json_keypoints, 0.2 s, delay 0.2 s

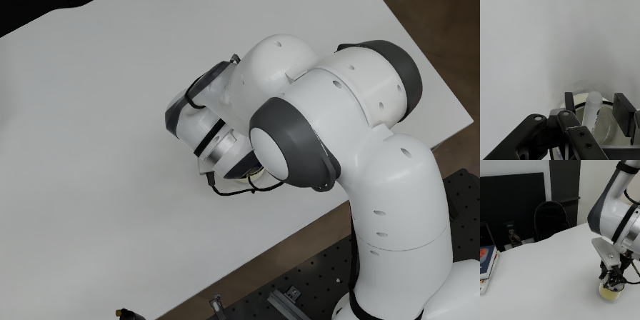R 443 52 109, 10 23 -97, 92 -39 0, 41. Camera 107 215 1453, 23 -13 -96, -51 -86 0
{"arm": {"points": [432.0, 23.7, 225.3, 415.3, 63.4, 109.3, 471.5, 39.8, 109.1]}}

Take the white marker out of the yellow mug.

{"arm": {"points": [432.1, 21.2, 221.5, 414.8, 60.7, 105.3, 472.1, 37.8, 105.4]}}
